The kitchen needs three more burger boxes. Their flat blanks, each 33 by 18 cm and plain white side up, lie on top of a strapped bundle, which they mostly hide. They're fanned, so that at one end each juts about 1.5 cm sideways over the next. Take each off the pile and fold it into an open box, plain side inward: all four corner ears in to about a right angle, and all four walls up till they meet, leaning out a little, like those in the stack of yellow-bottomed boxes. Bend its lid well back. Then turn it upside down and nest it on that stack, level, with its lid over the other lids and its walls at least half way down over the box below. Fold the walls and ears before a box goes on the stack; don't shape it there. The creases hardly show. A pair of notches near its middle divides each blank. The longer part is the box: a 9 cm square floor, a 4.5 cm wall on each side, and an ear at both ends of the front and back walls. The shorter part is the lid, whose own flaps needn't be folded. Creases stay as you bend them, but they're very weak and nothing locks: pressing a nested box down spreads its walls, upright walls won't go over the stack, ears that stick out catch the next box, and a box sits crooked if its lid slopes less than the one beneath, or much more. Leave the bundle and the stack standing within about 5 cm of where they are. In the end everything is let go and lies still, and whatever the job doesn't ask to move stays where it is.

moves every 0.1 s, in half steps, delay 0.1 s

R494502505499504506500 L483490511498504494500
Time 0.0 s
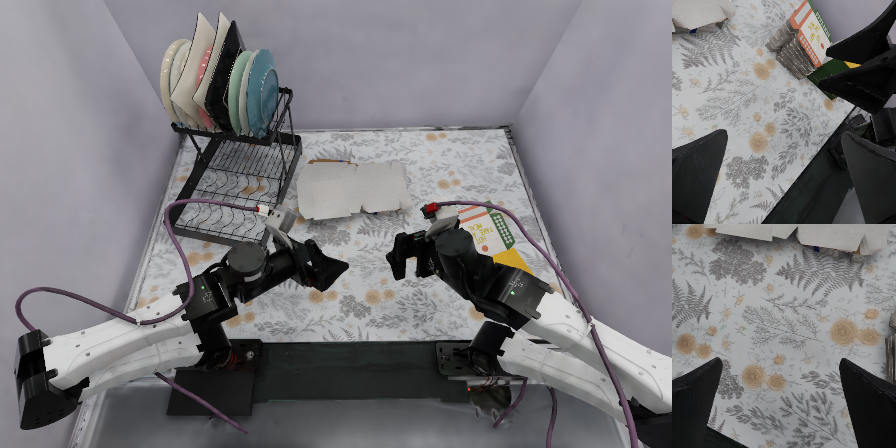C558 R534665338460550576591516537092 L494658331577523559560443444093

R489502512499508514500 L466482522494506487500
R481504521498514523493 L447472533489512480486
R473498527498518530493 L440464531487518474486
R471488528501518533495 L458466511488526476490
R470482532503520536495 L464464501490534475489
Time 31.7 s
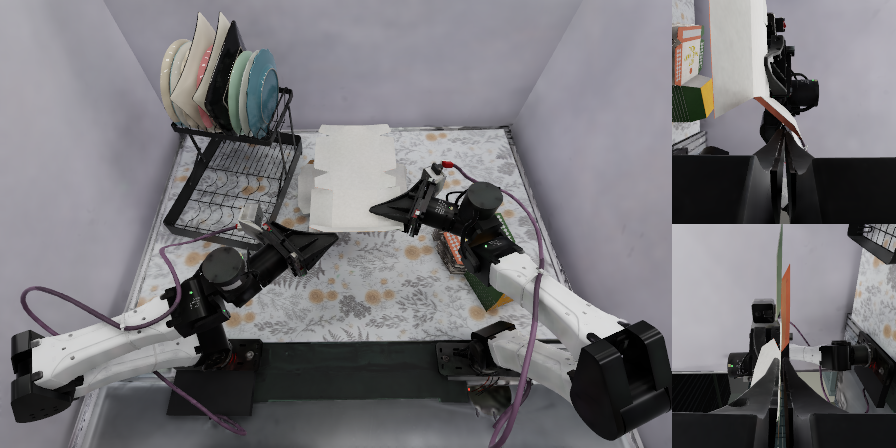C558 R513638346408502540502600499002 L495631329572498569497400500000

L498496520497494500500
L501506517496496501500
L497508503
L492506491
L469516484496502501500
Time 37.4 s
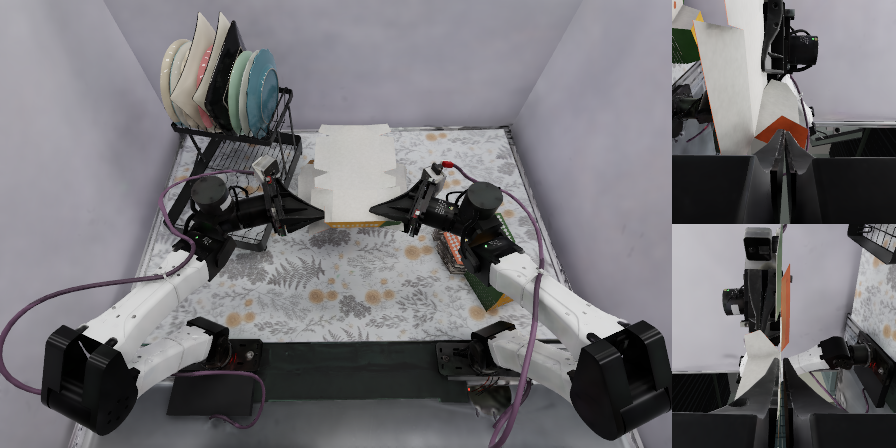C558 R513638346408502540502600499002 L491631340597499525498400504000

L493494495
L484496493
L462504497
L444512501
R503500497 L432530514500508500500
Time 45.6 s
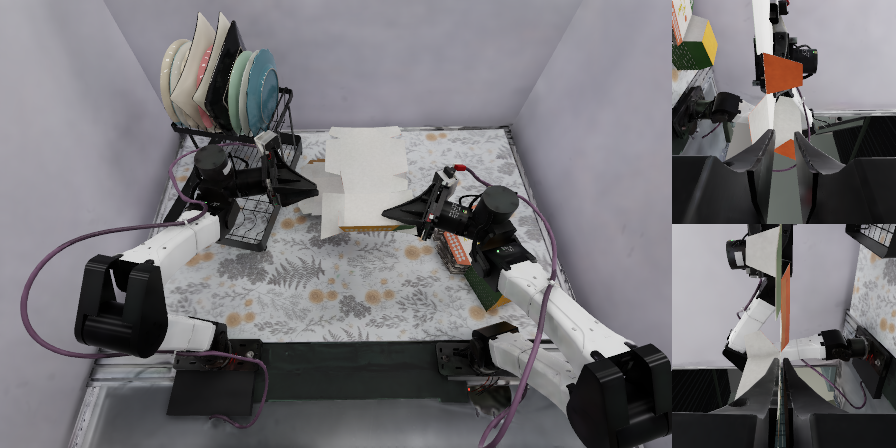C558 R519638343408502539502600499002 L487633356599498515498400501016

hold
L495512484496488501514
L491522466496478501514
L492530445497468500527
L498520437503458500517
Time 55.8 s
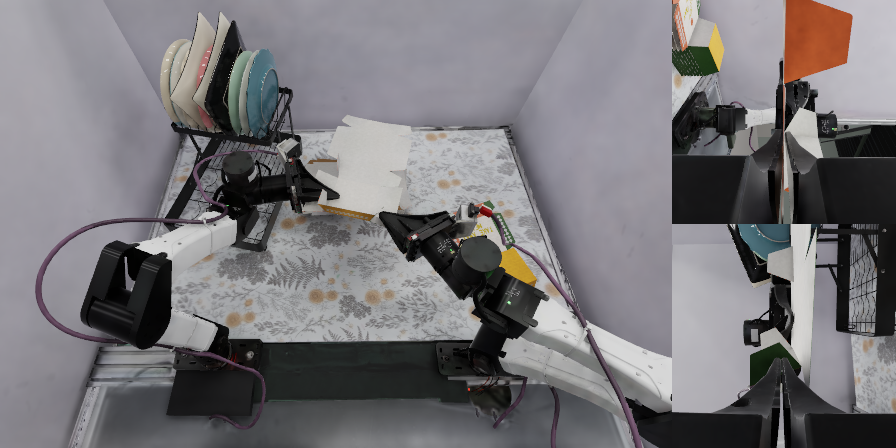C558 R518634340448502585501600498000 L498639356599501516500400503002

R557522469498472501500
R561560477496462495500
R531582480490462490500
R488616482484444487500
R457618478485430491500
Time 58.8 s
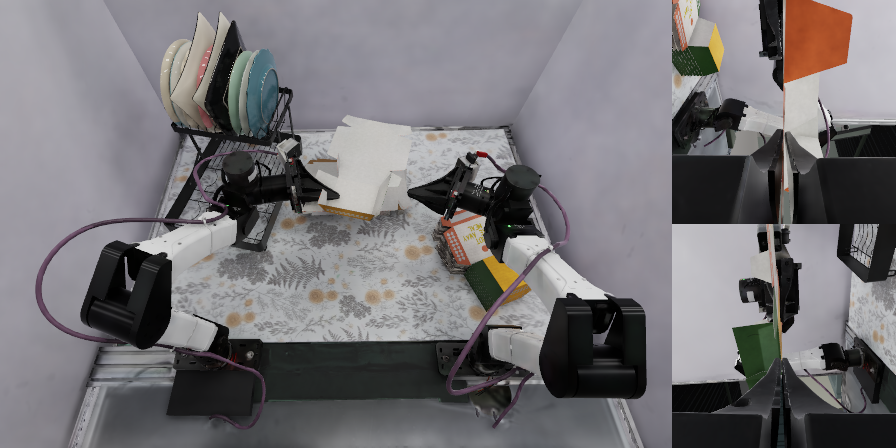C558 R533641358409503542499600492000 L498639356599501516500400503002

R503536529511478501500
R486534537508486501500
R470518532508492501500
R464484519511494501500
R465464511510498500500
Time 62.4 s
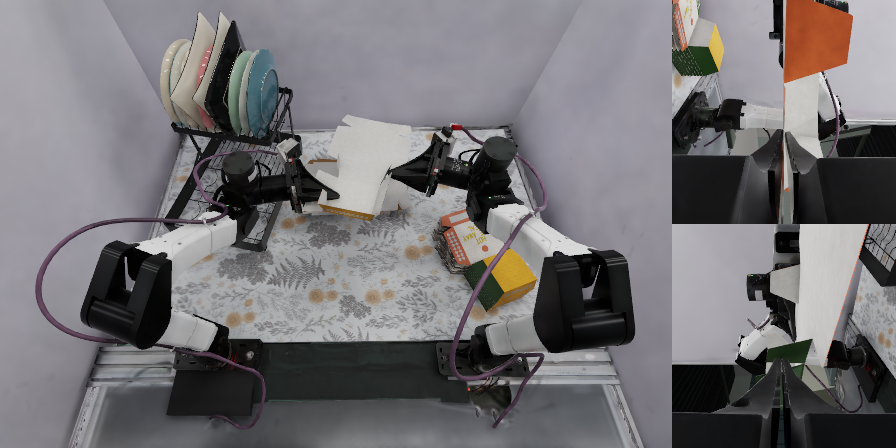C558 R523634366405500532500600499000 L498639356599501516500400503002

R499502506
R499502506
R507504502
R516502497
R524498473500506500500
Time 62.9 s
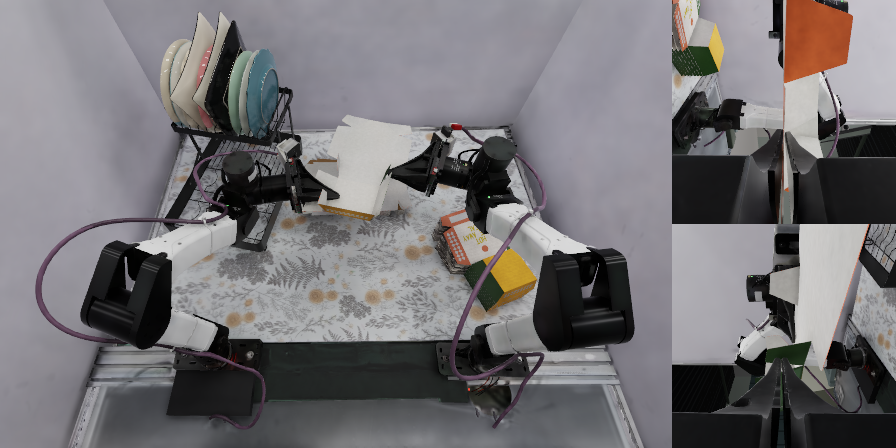C558 R523634366405500532500600499000 L498639356599501516500400503002

R533494448498512501500
R523494420498518501500
R507496404496522501500
R494504410490524500500
R485520427484524500500
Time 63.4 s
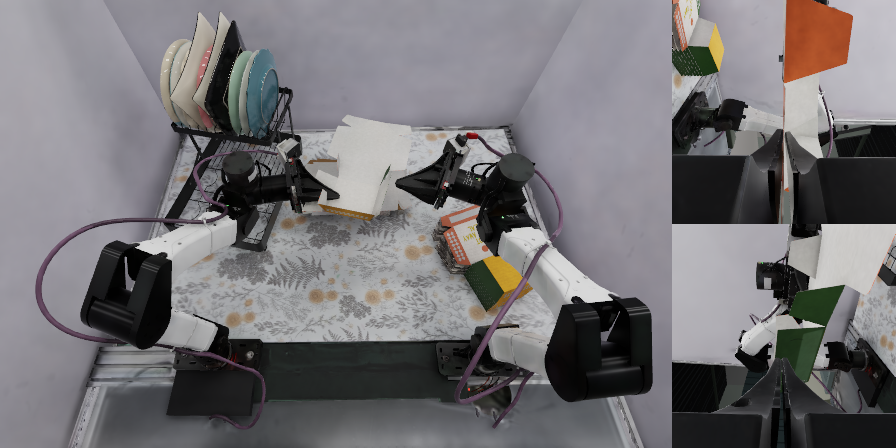C558 R525629354408496538499600507000 L498639356599501516500400503002

R482536445482522499500
R485548466477522498500
R489552480479522496500
R493550488481520495500
R499546496483516495500
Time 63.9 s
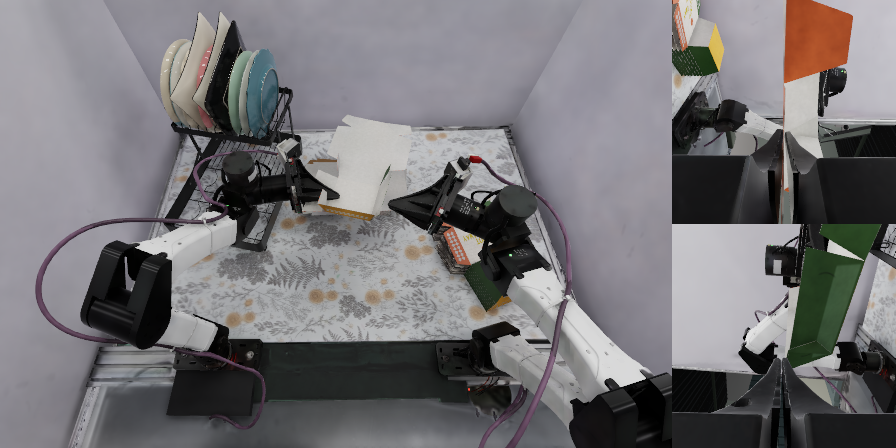C558 R520627342411495546497600506000 L498639356599501516500400503002

R495546504486512496500
R493546508488508494500
R488546507488506494500
R488542507488504494500
R488540510491504495500
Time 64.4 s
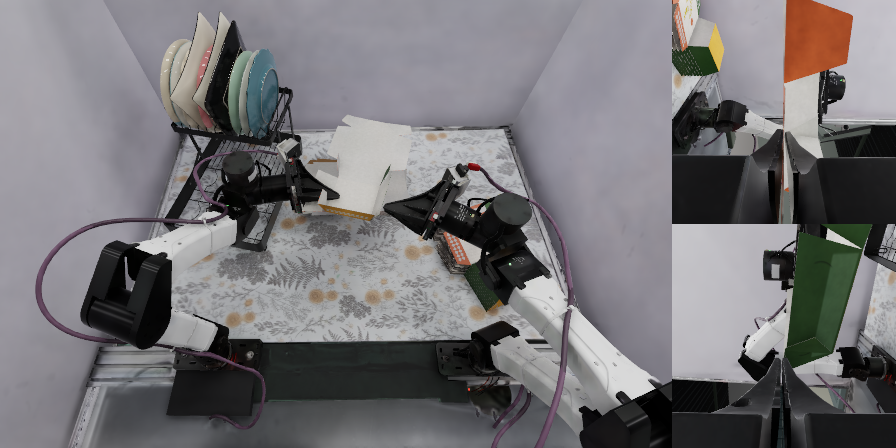C558 R518627341413495550497600504000 L498639356599501516500400503002

R489538509491502495500
R491534508491502495500
R494532505492502493500
R497528505493502495500
R498522501
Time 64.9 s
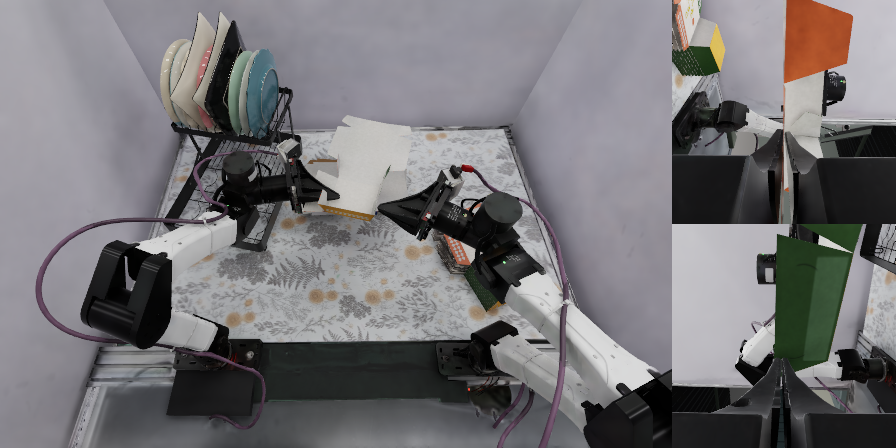C558 R516629342414498551498600501000 L498639356599501516501400503002

R501520502
R500520500
R500520500
R500520500
R500520500
R500518500
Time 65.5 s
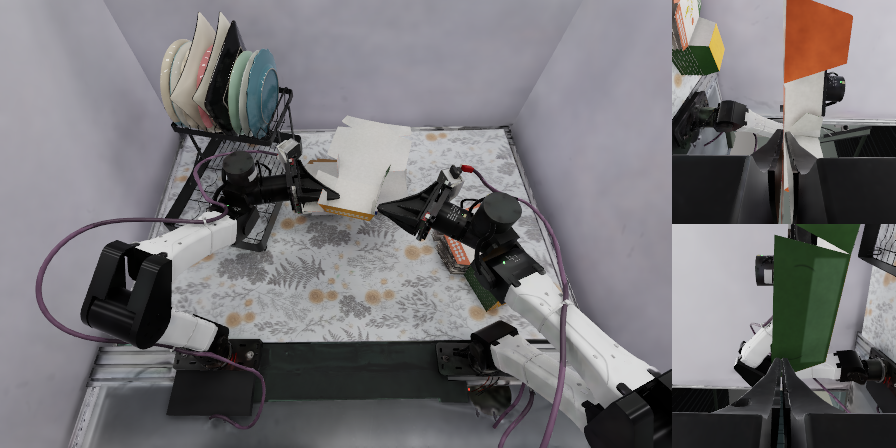C558 R516630342414498551498600501000 L498639356599501516500400503002

R500516500
R500510500
R500504500
hold
hold
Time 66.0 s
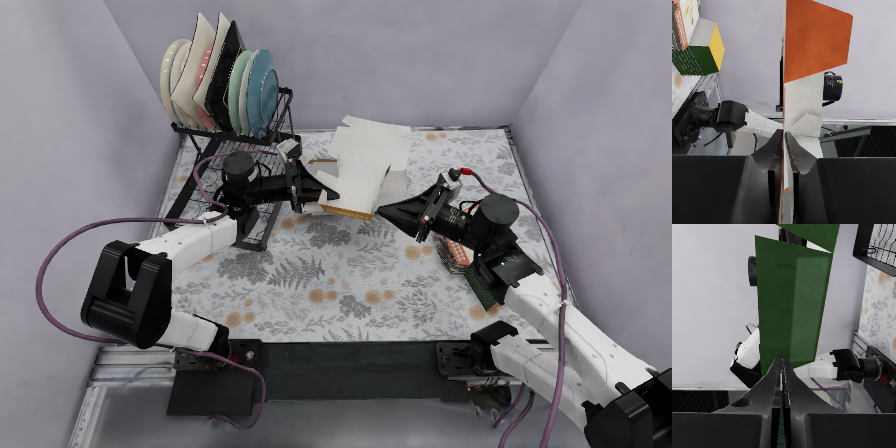C558 R516632342414500551500600499000 L498639356599501516500400503002

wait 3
R509500495
R517500489
R537500495
R554494500498500501500
R564498525498500501509
R561506538497496503509
R546508535497492503508
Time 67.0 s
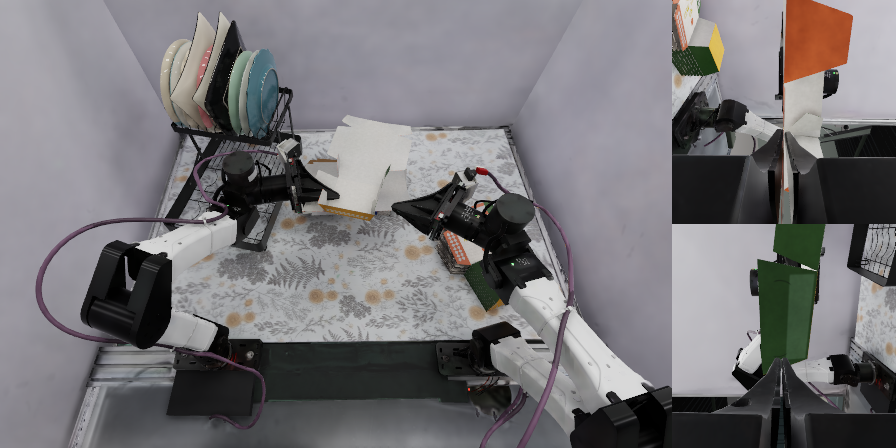C558 R525633345417501556500600499003 L498639356599501516500400503002

R541504544501490502511
R538496547505490503510
R537484549511492504507
R532476559514494504517
R526466567517496505517
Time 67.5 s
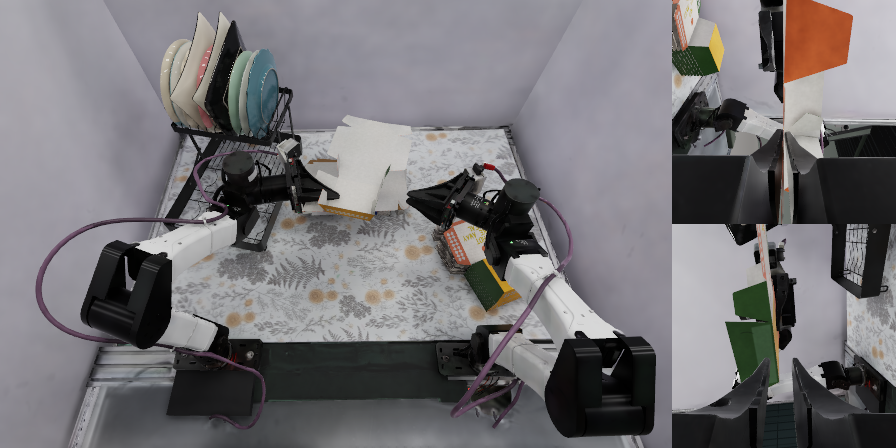C558 R533642357417506556500599489018 L498639356599501516500400503002

R519460559518496503512
R506460555518510503500
R494460546517522502500
R478458546516532500500
R467460552514540501500
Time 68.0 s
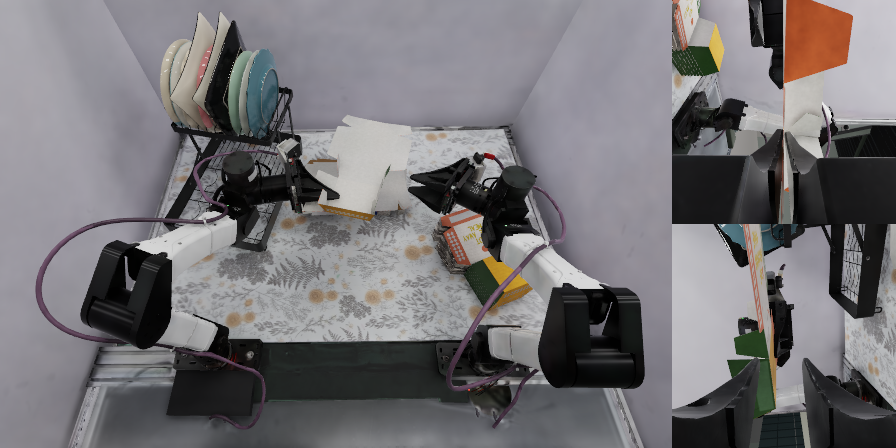C558 R535644368420505559499600490032 L498639356599501516500400503002

R466462556513536500500
R473460558513532503500
R481460556513528503500
R489458553513522503500
R491454546514520504494 L499498493
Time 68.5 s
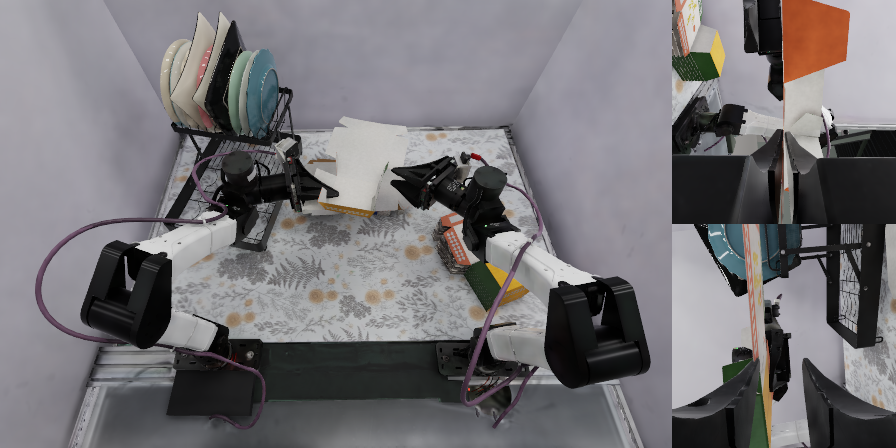C558 R526645374429508570501599490032 L497639358598501519500400503002

R493450542514516504494 L503500487500506500500
R492450538515514506494 L503500485500508500500
R492452538514512504500 L501498486500508500500
R492454535514512504500 L501500486500508500500
R494452531512512506500 L501500486500508500500
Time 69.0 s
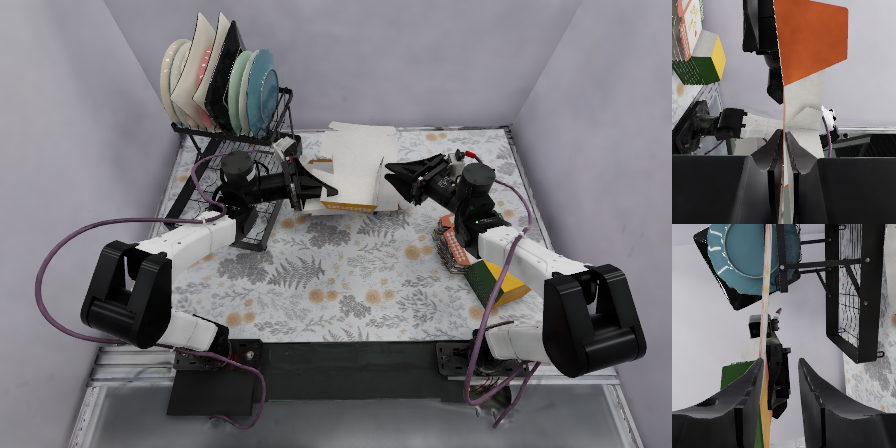C558 R524646377432508573501600490026 L497639358598501520500400503002

R495452529512510506494 L501498486500508500500
R499452527512508506494 L501500489500506500500
R500452526512508506489 L502500490
R503456523512508506490 L502500493
R506456523512508506490 L502500496
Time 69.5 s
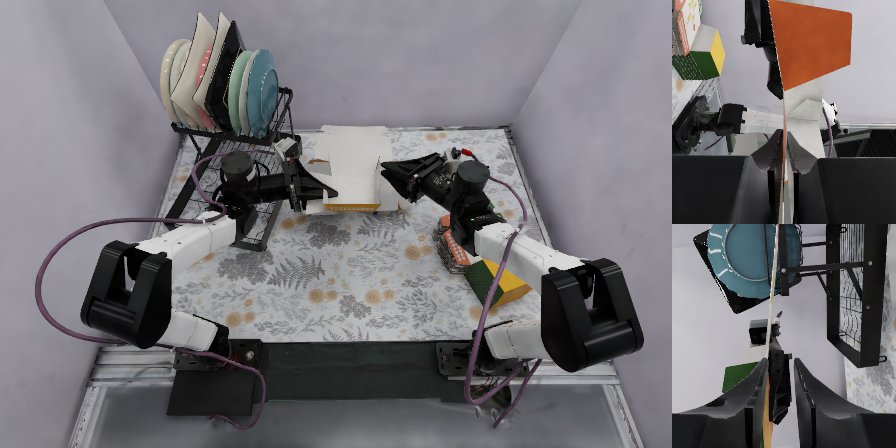C558 R522645379433508574501600491017 L497639357598501518500400503002

R506456523512510506492
R507458525512510506494
R508462522509508505495
R508470517508508504500
R509482511505506503500
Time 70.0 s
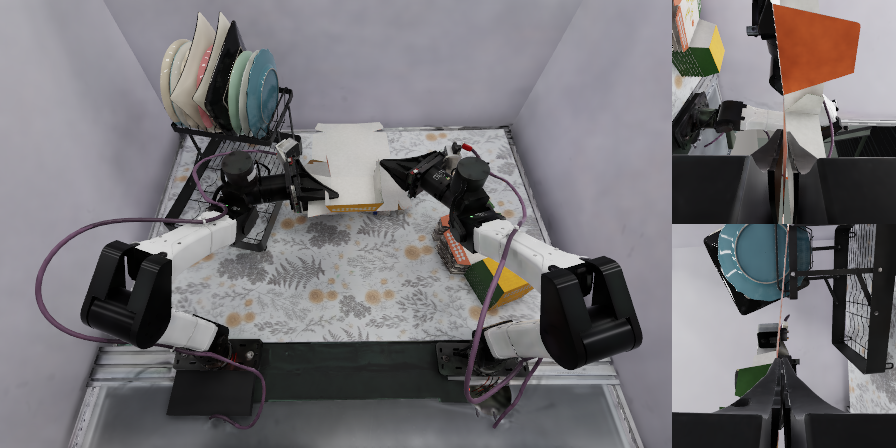C558 R521642381434504575500600495000 L497639356599501516500400503002

R504490505
R503496500
R496500495 L498500504
R494502492 L498500510500494500500
R492502491497492500500 L497500518498490501500
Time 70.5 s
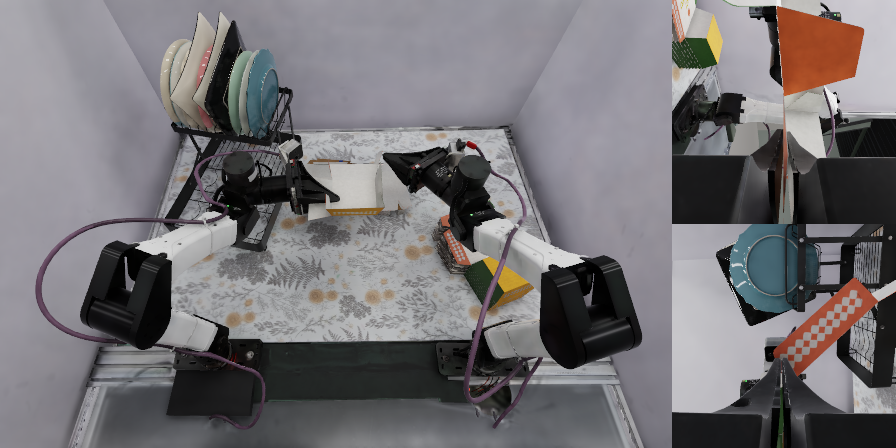C558 R523640383438502578499600497000 L498639354599500512500400503002

R494502489499492498500 L496502521498488501500
R494502489499494498500 L496502521498490501500
R494504492499494498500 L497502518498492501500
R497504493 L499502514498494501500
R498504494 L499502511
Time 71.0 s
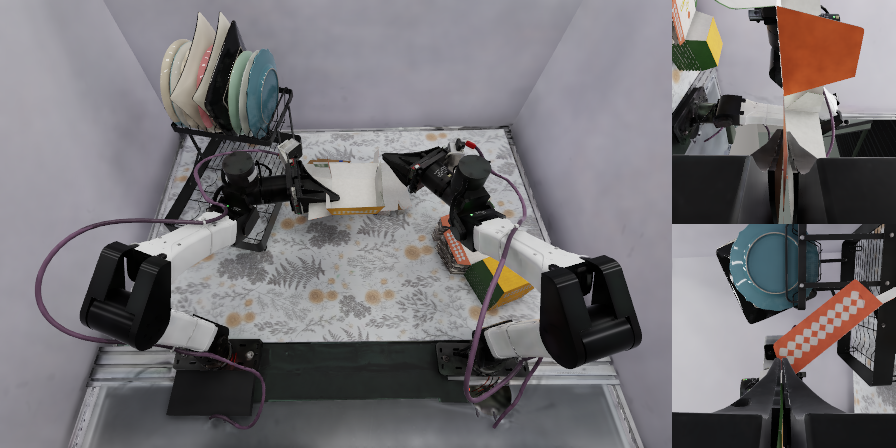C558 R522639382437501577499600497000 L498639354599500514500400502002

R499504496 L499502508
L499502506
hold
hold
hold
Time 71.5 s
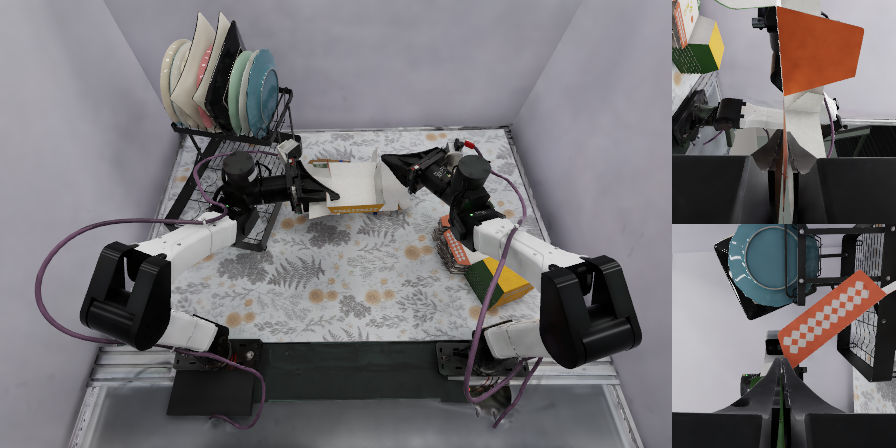C558 R522640382435502576499600496000 L498639355599501515501400504002

hold
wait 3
R510496497
R518492493
R528488490499500496500
R534488485498498491500
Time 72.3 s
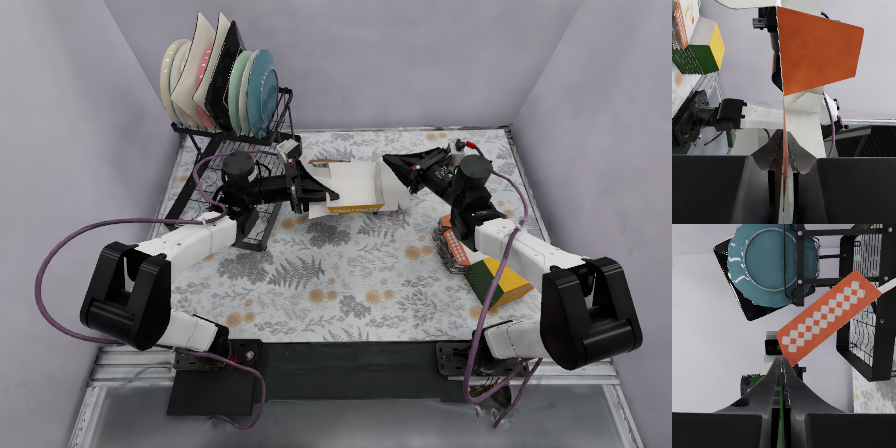C558 R523639382436502577499600496000 L498639355599501516501400503002

R531496488493494482508 L503502497
R527502491491490473508 L505506493
R517510496485486463512 L510512487502502499500
R513518497484484454508 L515518480
R512530496480482450512 L520526476500504500500
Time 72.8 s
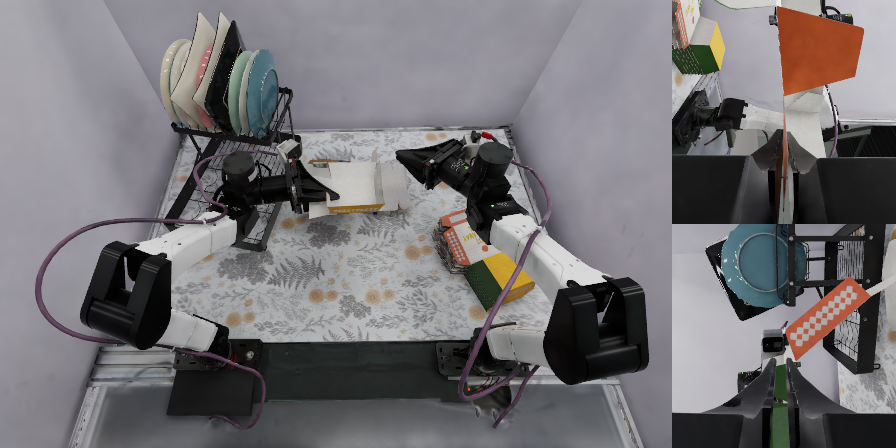C558 R530636381435512575510599493009 L498639356599501516501400503002

R512540496477482446507 L522536470500506500500
R516554497473482445511 L523542468497506500500
R517568499468482444507 L522544470
R517570496466482442512 L520542468500504500500
R521568494466482442507 L520538468
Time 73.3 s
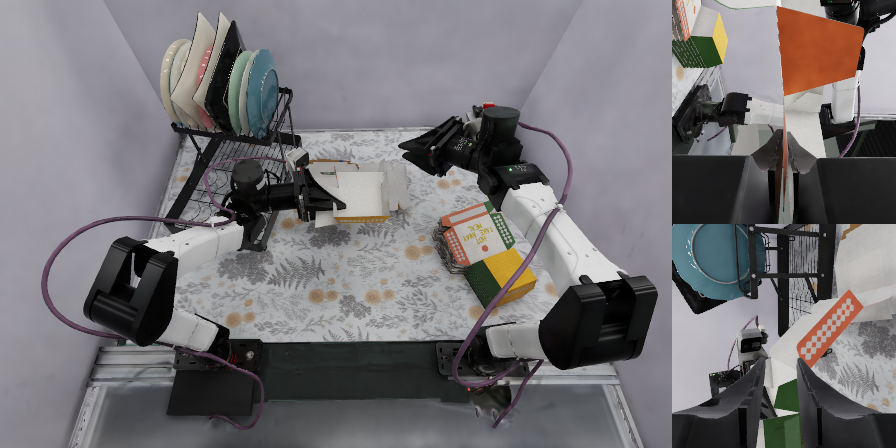C558 R532635383436536568539591489025 L501644352599501512501400503002

R519566492469484443510 L520536468502504499500
R517568492471486441505 L520538468502504499500
R511574488471486441500 L519538469
R504576486471484439500 L517536471500504500500
R497576484471484439500 L514528473
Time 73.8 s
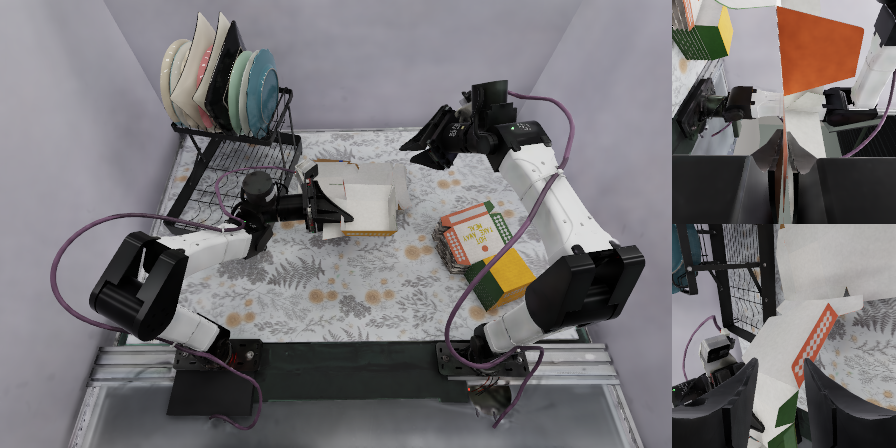C558 R535640384446562557566573483035 L505649347600502509501400503002

R499574486471486439500 L513524474
R501574486472486440500 L506520479
R504572486474488439500 L505518483
R506570485474488439500 L503516487
R507564484475488443500 L501516489
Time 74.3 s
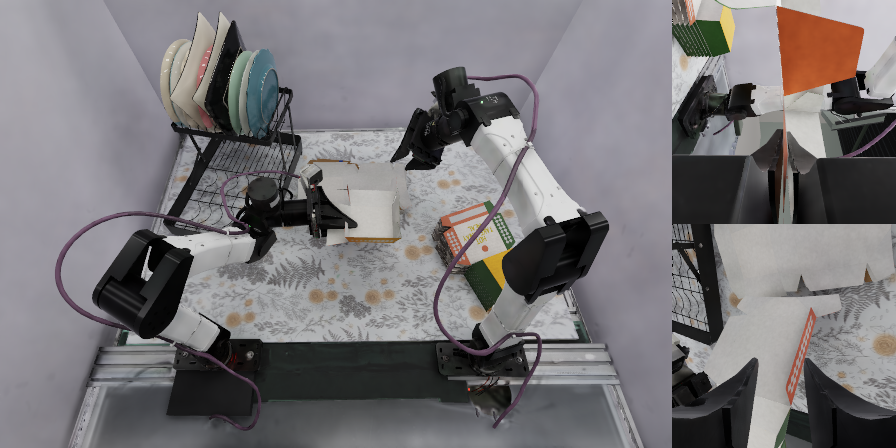C558 R532648384464582544587547483035 L507651345600501508501400503002

R510552484479490452500 L500516487
R515548483480492457500 L501514486
R516542485481494461500 L500512487
R510538487483494463500 L501506492
R508538488485494469500
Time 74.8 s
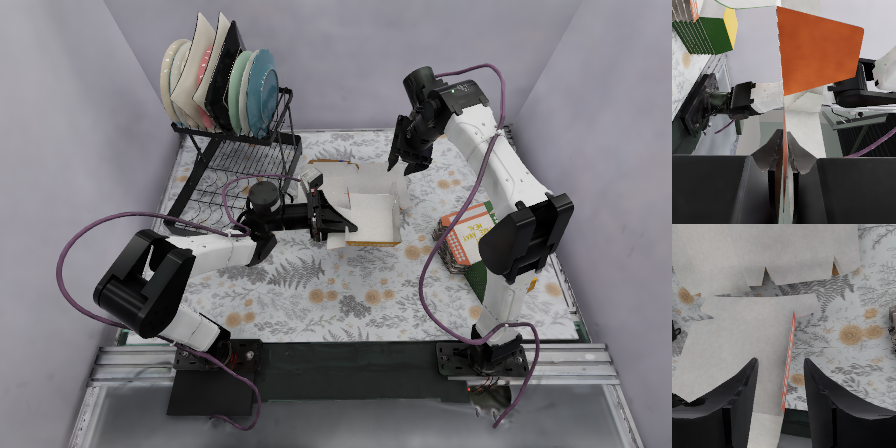C558 R531654384481592536596525486035 L507653344600502508502400504002

R507540487484494467500
R507538487484494467500
R507530489487496472500
R507528487490496478500
R513524484489498483500
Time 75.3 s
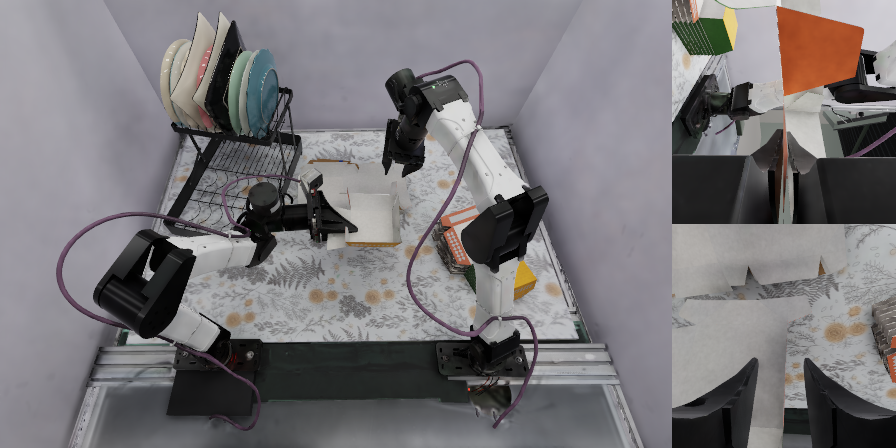C558 R530657384492595531598512488035 L507653344600501508501400503002

R511518488491500486500
R508518491493500488500
R507518492494500489500
R505518493495500491500
R502514496495498494500
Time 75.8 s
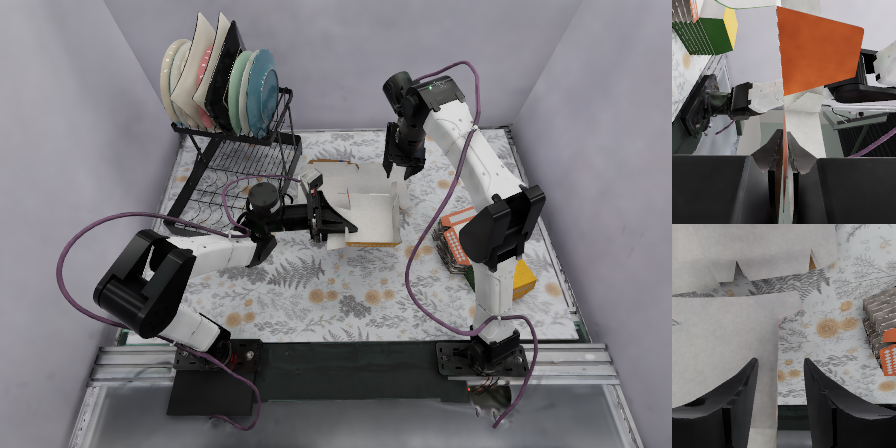C558 R532658383496596529599508488035 L507653344600501508501400503002

R502510496
R500508497
hold
R500496500
R500494500
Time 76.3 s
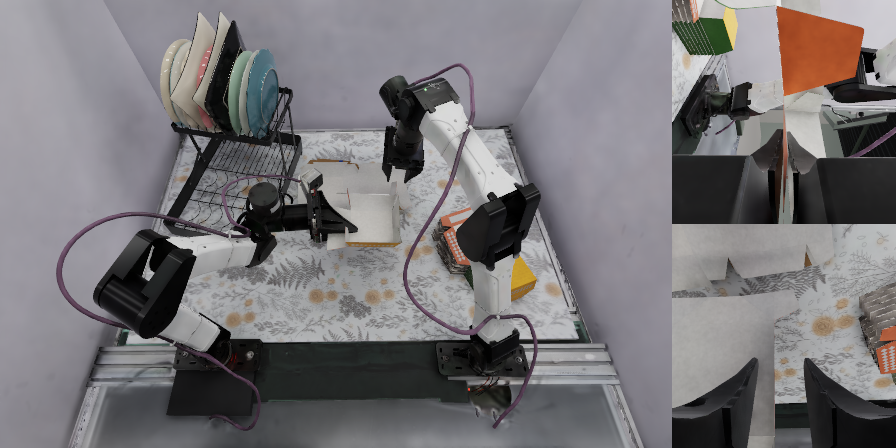C558 R532660383498596527599505489035 L507653344600501508501400503002

R500496500
R500496500
R500496500
R500496500
R500496500
R500496500
R498496501
R497500500503502503500
R493502498502502506500
R491508495501504507500
R487510490502504509500
R486506486505504509500
R483500483506504511500
R480496485509504511500
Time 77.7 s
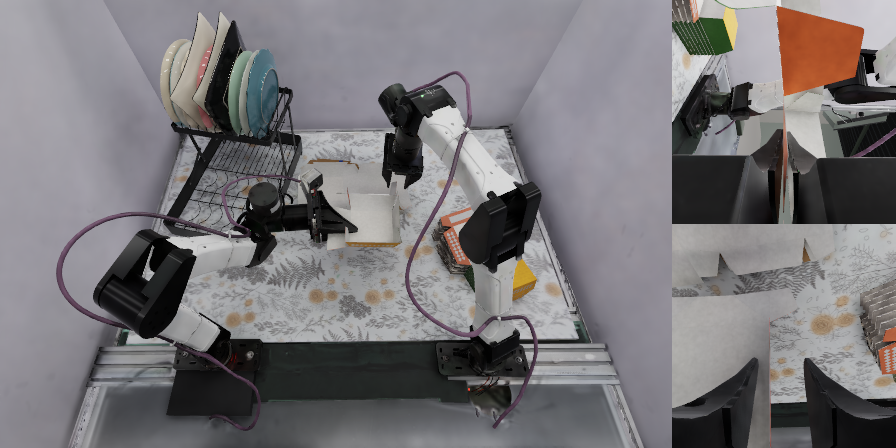C558 R532664381499597524599504488035 L507653344600501508501400503002

R481494492508504509500
R484498493508504509495
R485500491505504509495
R488502489503504507500
R487494493503504507489
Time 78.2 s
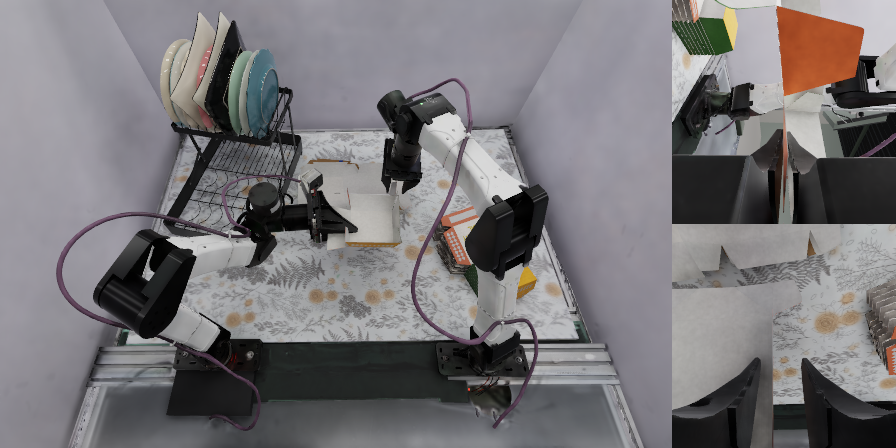C558 R531665378498597525599505489031 L507653344600501508501400503002

R486492496506504508494
R489494496505504506489
R489494496505504506489
R490492498503504507494
R492492499503504507491
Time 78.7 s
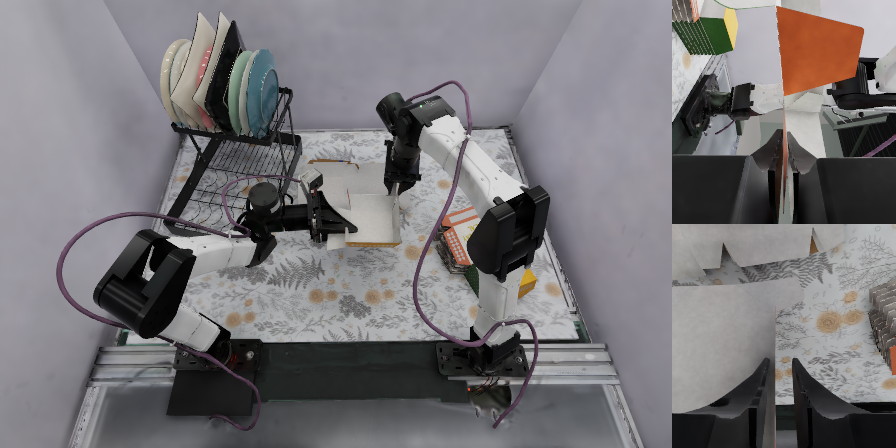C558 R531666378498597526599506489015 L507653344600502508501400503002

R493492498502504506493
R493492498502504506495
R496494498503502503495
R497498497501500502495
hold
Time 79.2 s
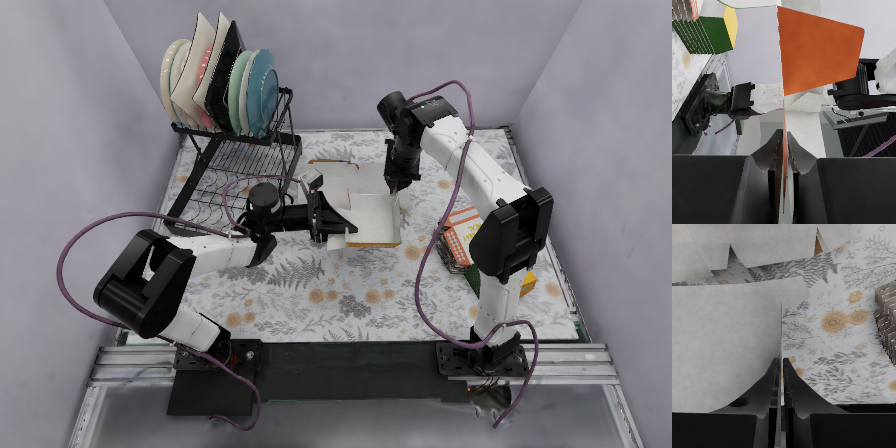C558 R530664378496596527599508487002 L507653344600502508501400503002

hold
hold
hold
R499502498500500500504
R499502498
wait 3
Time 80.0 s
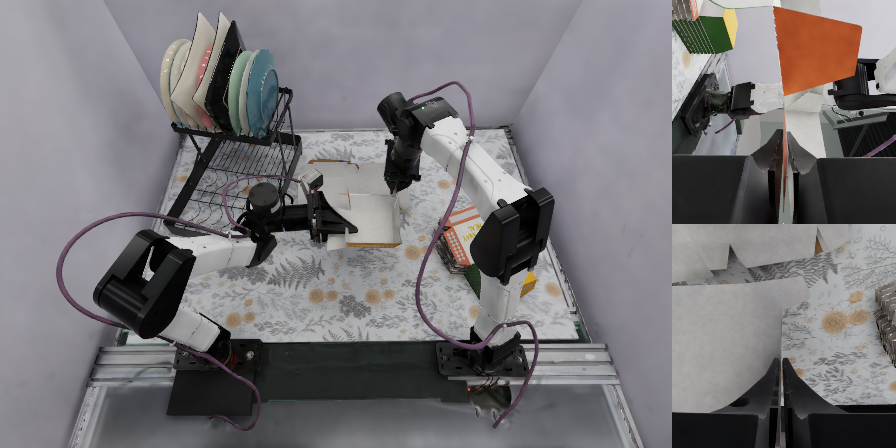C558 R530665377496596528599508487001 L507653343600502508501400503002

hold
R500496503509510508500
R502492506515520516500
R503486507524530524500
R504476515530534530500 L501498504
R502476519532536533500 L501498507
R500476523532536536500 L502500509
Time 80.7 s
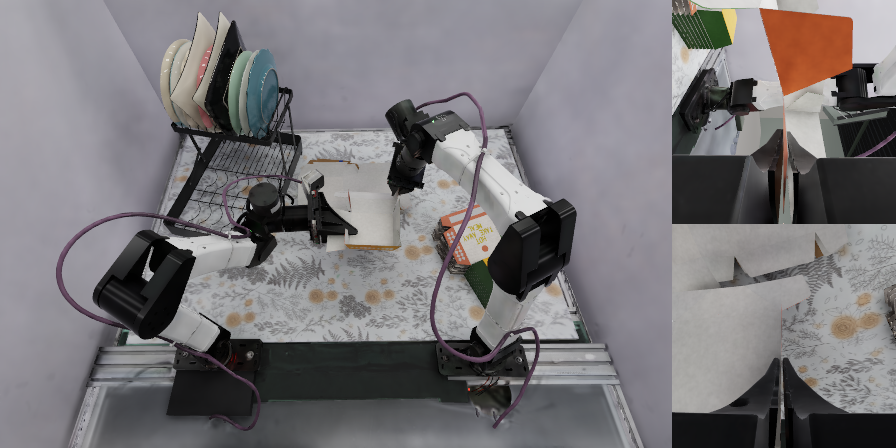C558 R531665376492592538595518476002 L507653342600501505501400503002

R499478524531534539500 L502500509
R499478524531532539500 L500500510
R498480523531532542500 L500502510
R496478524531530542500 L502502509
R496478524530528543500 L502500509
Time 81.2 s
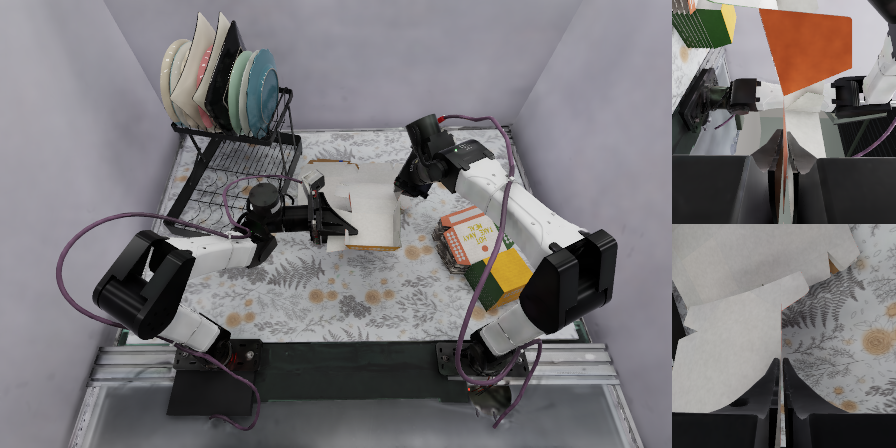C558 R532663377484580558584542464002 L507653342600501505501400503002

R496476524531526544500 L502500509
R496476524531524544500 L502500509
R496474524532524546500 L502500509
R495470525535522546500 L501500507
R495468525536520548500 L501500507
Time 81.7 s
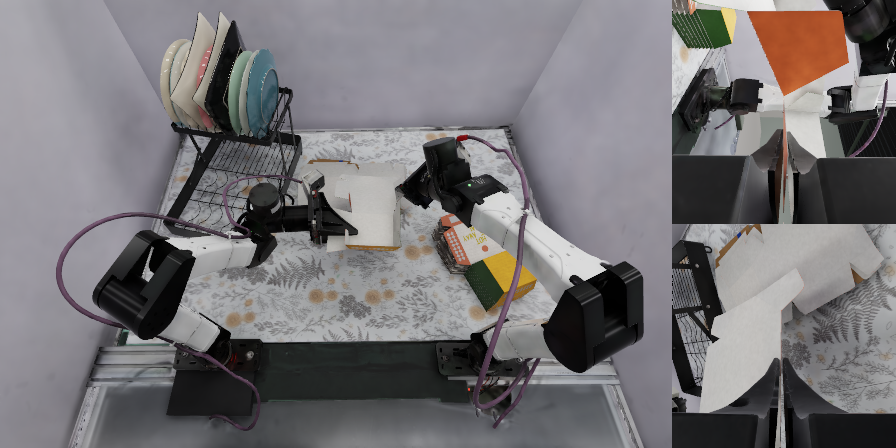C558 R533662377479565573566565462002 L507653342600501505501400503002

R495464525537518549500 L501500507
R494458528539516551500 L501500507
R494454528539516551500 L501500504
R495452525542514551500 L501500504
R495452525542512551500
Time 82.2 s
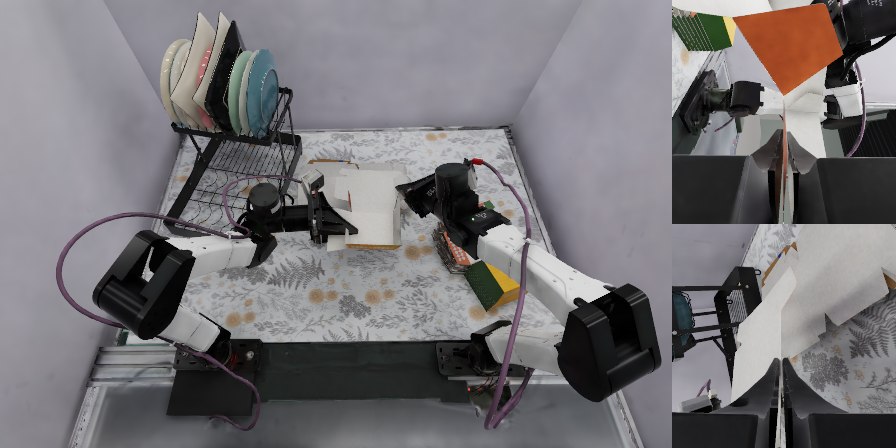C558 R534662377474545585543585468002 L507653343600501507501400503002

R495450522542510551500
R495448519542508551500
R495446519544506552500
R495444519546504553500
R494444518547502552500
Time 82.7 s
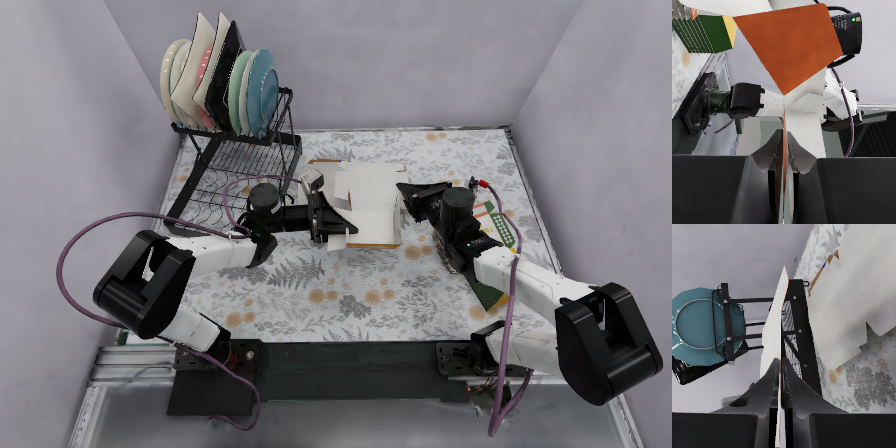C558 R534661378472522594517597482002 L507653343600501508501400503002

R494446515537500539500
R496446511530500527500 L499498496
R498448510524498517500 L499496493502506499500
R496454508520498512500 L499498493502506499500
R495464507516496510500 L499502493
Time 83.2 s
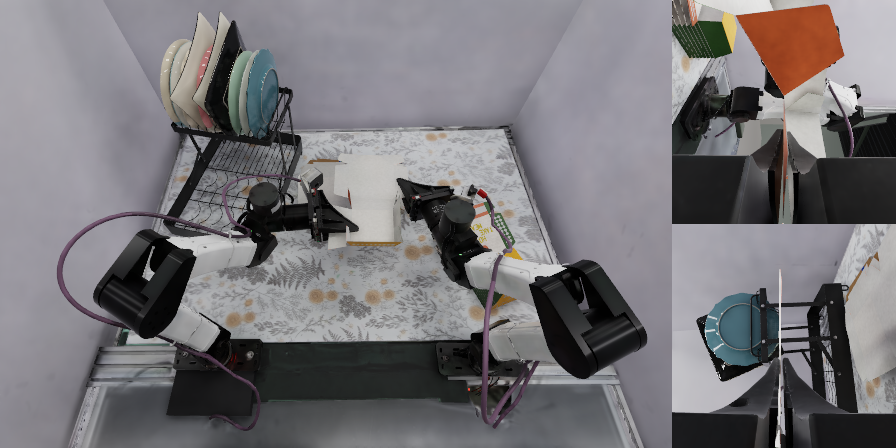C558 R533658380472506596500600494002 L508652344600501509501400502002

R494472505513496507500 L499506493497506500500
R494478505511496504500 L499506493
R494482502508496504500 L499504493
R493486501506496501500 L498500491
R492492499 L498496491
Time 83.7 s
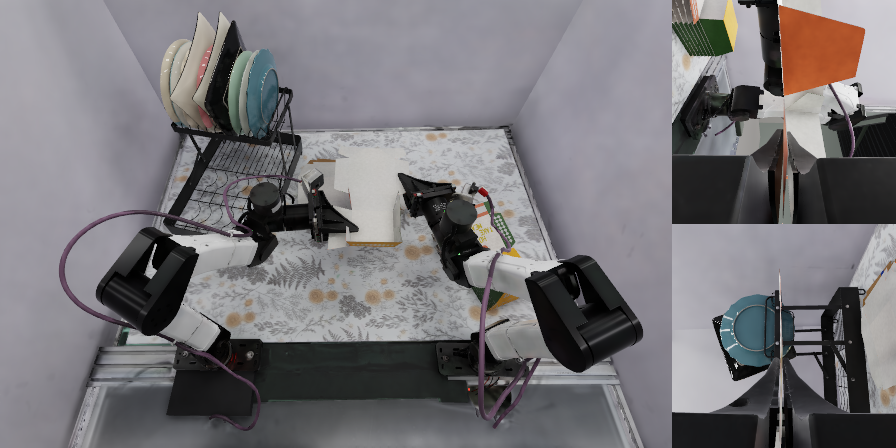C558 R534655381473499596496600500002 L508653344600501508501400503002

R492500499 L498496491
R493504501 L499496493
R493504501 L499496493
R494504499 L498498494
R494504499 L499498496
R494504499 L499498496
R494504499 L499498496
R496506501 L499498496
